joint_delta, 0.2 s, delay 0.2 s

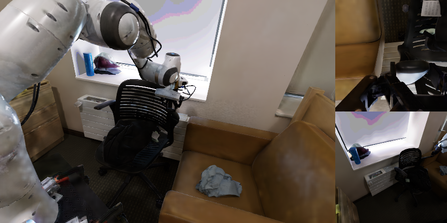R joints 2 48 5 -86 -2 146 -11, 759 97 46, 20 6 -98, -28 96 1, 52. Camera 20 -416 523, 71 52 -48, 62 -78 8

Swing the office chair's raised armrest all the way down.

R497477503479499495499459
